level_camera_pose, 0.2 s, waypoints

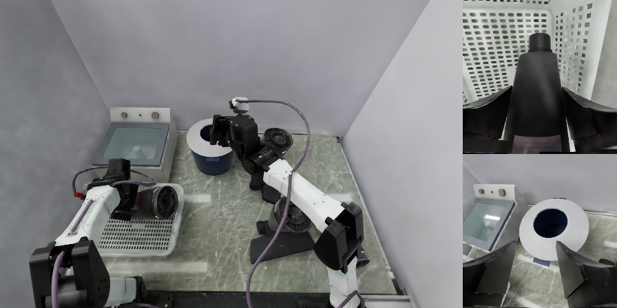R -26 554 549, -38 22 90, 91 26 33, 63. L -354 757 367, -43 87 22, 5 -23 97, 78. Camera 867, 2 78 63, 100 -2 0
R494638387462522590591526533063 L411689342457587522505477597078

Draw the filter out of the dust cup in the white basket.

R482635372454508589583539539064 L411688341463591520503480598037
